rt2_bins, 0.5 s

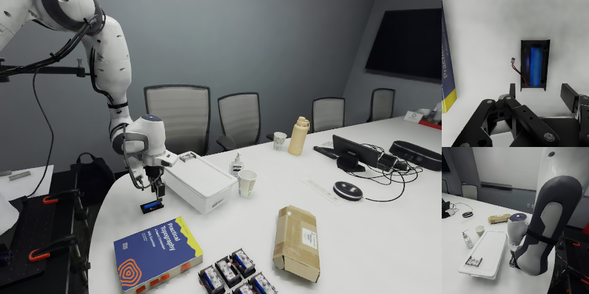R 454 120 59, 0 0 -100, -8 100 0, 66. Camera 293 -611 664, 47 76 -45, 87 -49 8

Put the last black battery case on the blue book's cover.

0 130 129 107 128 128 128 64
